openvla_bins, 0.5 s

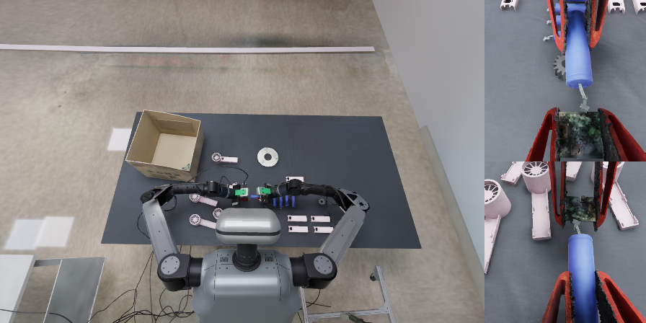R 89 192 1134, -75 29 60, -4 -92 40, 19. L 20 196 1143, 73 27 63, -1 92 -39, 27. Camera 1246, 2 -39 -92

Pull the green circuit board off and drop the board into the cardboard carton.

133 127 130 127 130 128 0 112 126 133 129 125 127 0
